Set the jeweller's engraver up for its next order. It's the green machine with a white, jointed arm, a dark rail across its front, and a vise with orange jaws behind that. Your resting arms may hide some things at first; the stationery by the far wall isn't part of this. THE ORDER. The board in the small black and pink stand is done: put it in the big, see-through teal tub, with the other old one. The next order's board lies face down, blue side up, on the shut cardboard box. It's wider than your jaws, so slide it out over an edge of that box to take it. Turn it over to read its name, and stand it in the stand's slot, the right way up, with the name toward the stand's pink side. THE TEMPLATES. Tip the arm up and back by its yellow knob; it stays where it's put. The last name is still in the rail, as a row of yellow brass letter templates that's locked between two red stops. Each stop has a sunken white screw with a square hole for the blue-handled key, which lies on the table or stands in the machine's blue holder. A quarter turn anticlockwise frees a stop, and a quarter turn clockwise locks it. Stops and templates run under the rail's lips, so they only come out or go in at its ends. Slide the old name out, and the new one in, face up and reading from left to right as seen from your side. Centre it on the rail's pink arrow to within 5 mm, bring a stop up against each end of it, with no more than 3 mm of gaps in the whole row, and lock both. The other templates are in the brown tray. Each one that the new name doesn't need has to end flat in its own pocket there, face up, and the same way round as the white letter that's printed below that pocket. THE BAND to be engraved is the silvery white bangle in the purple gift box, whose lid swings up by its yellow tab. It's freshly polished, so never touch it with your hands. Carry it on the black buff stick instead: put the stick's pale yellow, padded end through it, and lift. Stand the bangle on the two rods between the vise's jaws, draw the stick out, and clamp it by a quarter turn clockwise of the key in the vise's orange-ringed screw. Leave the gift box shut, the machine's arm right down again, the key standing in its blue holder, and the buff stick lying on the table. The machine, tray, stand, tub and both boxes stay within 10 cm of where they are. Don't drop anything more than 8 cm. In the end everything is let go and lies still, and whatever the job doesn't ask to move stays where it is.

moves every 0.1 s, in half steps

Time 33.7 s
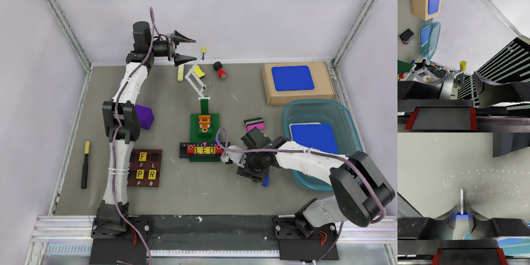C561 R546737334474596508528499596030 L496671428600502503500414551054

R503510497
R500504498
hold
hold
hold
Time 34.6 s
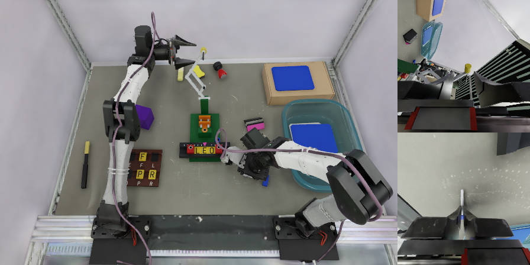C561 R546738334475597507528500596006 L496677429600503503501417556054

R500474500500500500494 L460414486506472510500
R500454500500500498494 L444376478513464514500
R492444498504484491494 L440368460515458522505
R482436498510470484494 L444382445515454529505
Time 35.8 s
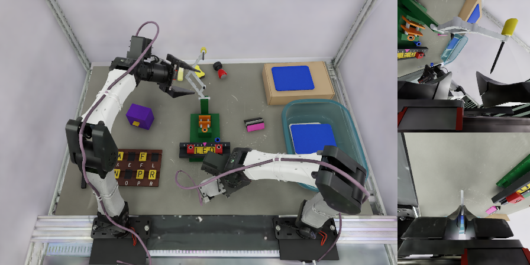C561 R532727328504598518451486586006 L497674390580555522533428561067

R482454506531412442494 L542590325499546570500
R480452505532412440494 L536590324499554568500
R478450507532410440494 L528580323502562566506
R475450508534408440494 L519574325502566565506
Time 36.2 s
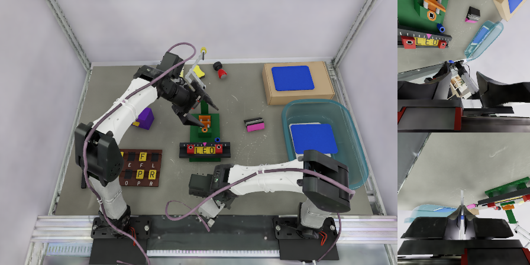C561 R527724326516593534418493556006 L507687365563577501567444548070

R473448508534408440494 L505560340504564559506
R469446509534408440494 L496552359503562552500
R467446508533410442494 L487540396504550542500
R465446510533412444494 L484532424503540536500
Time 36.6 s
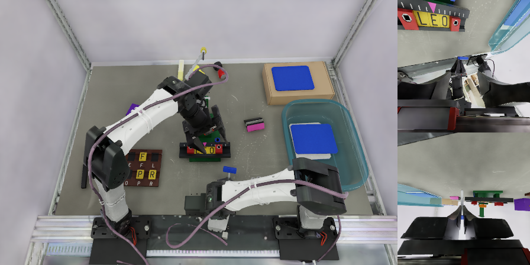C561 R521720324517584552402509517006 L511694344543589486589461524074

R471448509529424450494 L484524457502526525500
R477454511528436455494 L487514476501516519500
R489464512523456465494 L488504489501510511500
R497470512519468472494 L491498496502506507500
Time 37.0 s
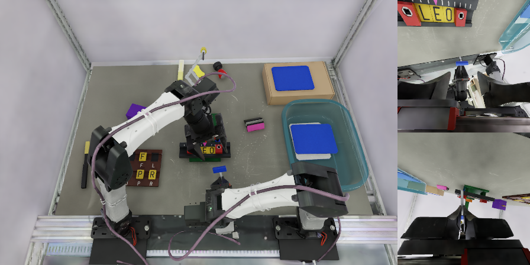C561 R517717324513577562403522492006 L510697340536592483593467518074

R504474509516480479494 L493496496502506507500
R508478508513486483494 L495496497501506504500
R509480506512488486494 L495494495501506504500
R511480507512490486494 L495494495501506504500
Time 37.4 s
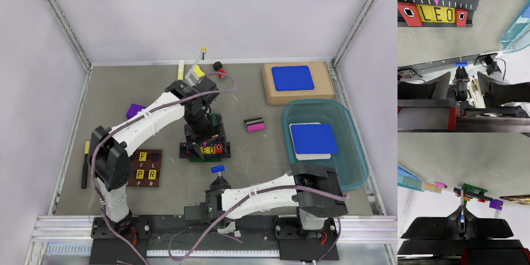C561 R516716325512576564404525488006 L509697340535592484593467517074

R511480507511492488494 L497496497501504504500
R511482507511494488494 L499498498
R511486505508496492494
R507490504505498495494
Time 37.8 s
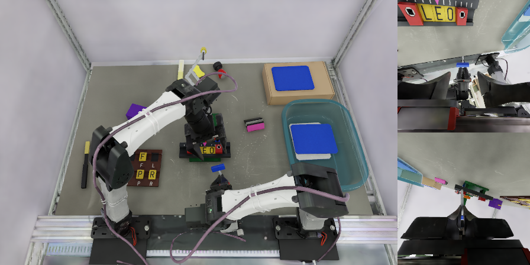C561 R517715325513573567405530486006 L509697339533593483594469515074

R504494501
hold
hold
hold
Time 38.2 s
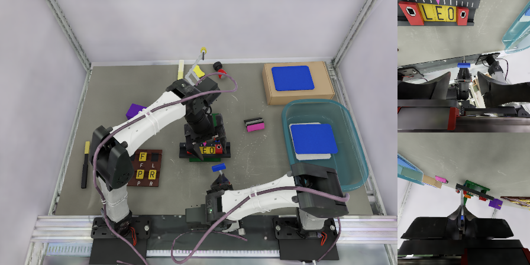C561 R518714326514572568406532486006 L509697339533593483594469515074

hold
L502502499
L503504497
L507514489499500498500
L510526484
L512538476496500499500
L514544470494498499500
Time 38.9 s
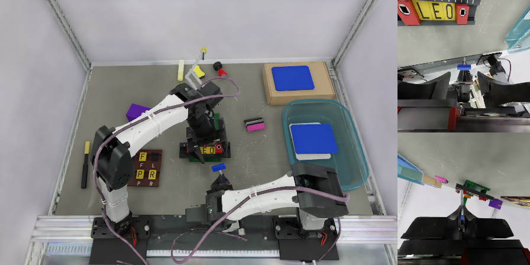C561 R518714326514572568406532486006 L510700337532593482595470513074

L515536475495496497500
L516530477497494495500
L515520483498494493500
L512514485500494494500
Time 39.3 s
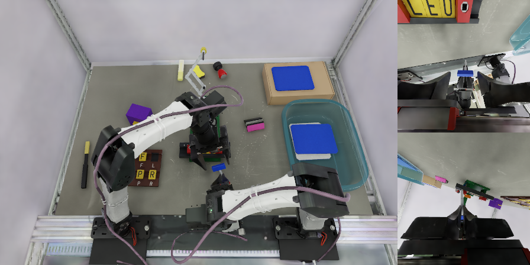C561 R518714326514572568406532486006 L512706334531593480595471513074

L509506488500496494500
L507500489500496494500
L502496490499496496500
L500496492499496496500
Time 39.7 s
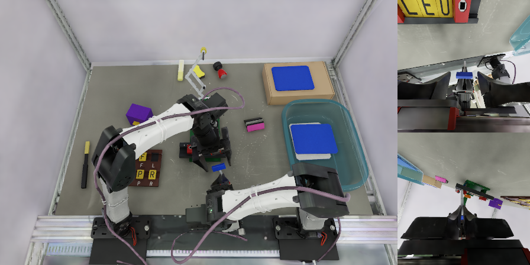C561 R518714326514572568406532486006 L513707333531593480595471513074

L498496491497496495500
L496496491497496497500
L496496491497496497500
L498492491
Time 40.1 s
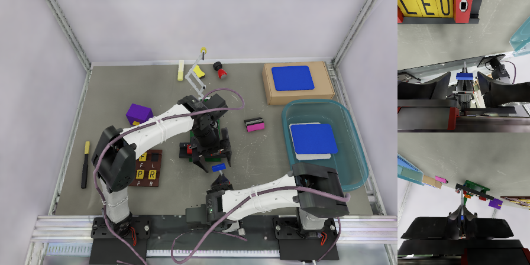C561 R518714325514572568406531486006 L513708333532593480595471514074

L500488494
L500488498
L500492498
hold
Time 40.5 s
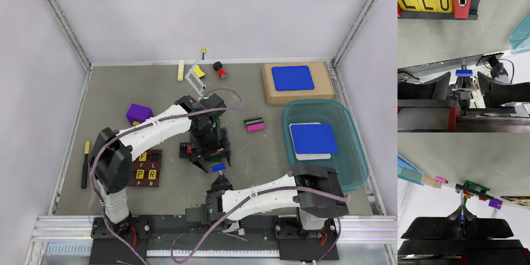C561 R518714325514572568406531486006 L513706332534592480594469515074

L498504500
L498506500
L498504501
L500504502
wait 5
L501504502500500500460
L501504502500500500460
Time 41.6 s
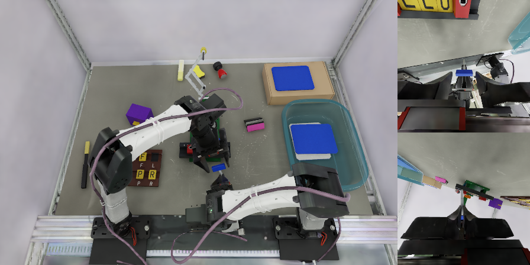C561 R517714325514572568406531486006 L513706332534592480594469516054

L501502502500500500469
L500504502501500502490
L500504500500500502490
L500504502500500502490
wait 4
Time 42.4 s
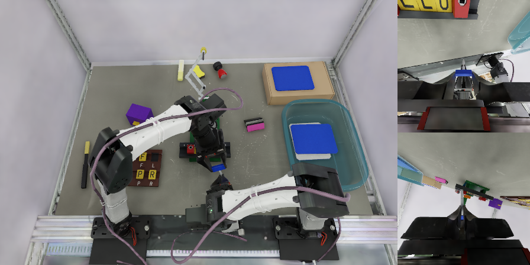C561 R517714325514572568406531486006 L513706332534592480594469516043

hold
hold
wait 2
R501498502
R501498502502500499524
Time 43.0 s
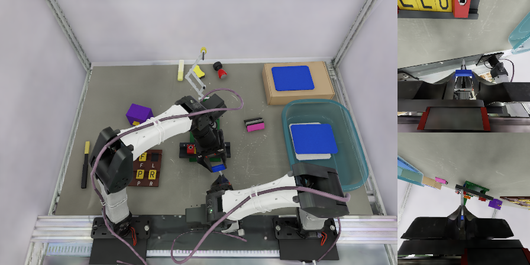C561 R517714325514573567406531486007 L513707332534592479594469516043

R501498502502500499524
R501498502502500499522
L502492499
L502490499
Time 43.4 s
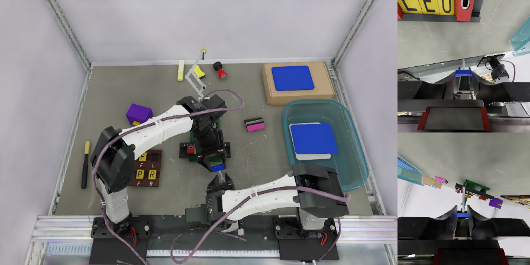C561 R517714325514572568406530487029 L513708333532593480594471516043

L502490499
L502490499
R500500498 L502490499
R501498494 L503490497
R498484483 L503490497
R495472470 L503490497
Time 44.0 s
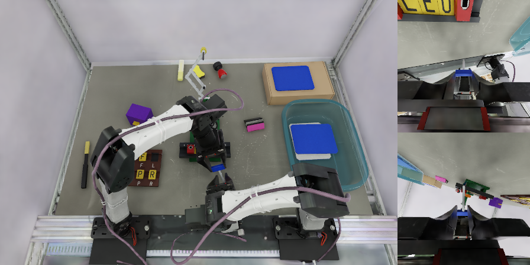C561 R517712324513572568406530486029 L513708333532593480594471516043

R498462460496502501500 L500490500503502497490
R507462454491504502500 L498488501503504497490
R536474457474514512500 L489480512512520495490
R556484458457524524500 L481470520518534494490
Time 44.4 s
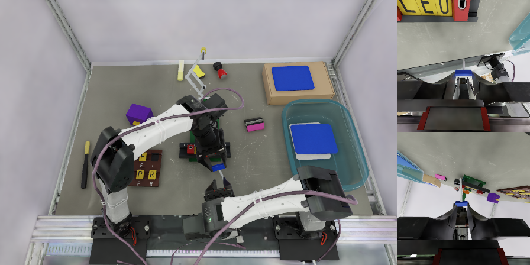C561 R516706319510575566404525486029 L513706333533592481594468512043

R570488460441534539500 L468464529526554494490
R575494457431542546500 L453464538532568496490
R574510459426546547500 L440476541537580501490
R568520457424550547500 L436488542540586506490
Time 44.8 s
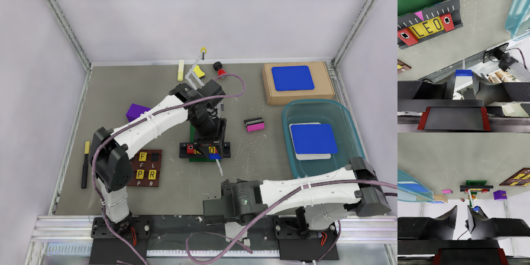C561 R526700315496590543400496501029 L510697339537592487590461479043

R553524460428554548500 L433500543539588508490
R536520462429558552500 L433506545541590510490
R521516472435564554500 L434510549541590510490
R511512480439566555500 L437510552541592508490
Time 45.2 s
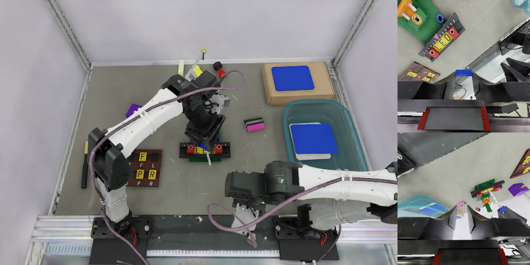C561 R535699314482596520409476534029 L503694346534594493573469439043

R500508494445570556500 L439508553542592506490
R493504502448574557500 L441504553542592504490
R487500517453576556500 L443502554544590505490
R485496527457578555500 L446500552545590503490
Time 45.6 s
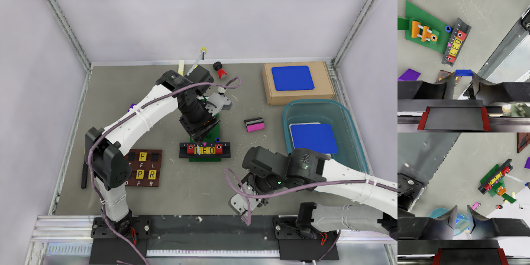C561 R540697317466593513438467571029 L497694353533594497542482411043

R486494540462580554500 L449500545541582502490
R487492550466580553500 L451508537536574503490
R493490560472582553500 L465522526526552504490
R497488567476582554500 L479532519517536504490
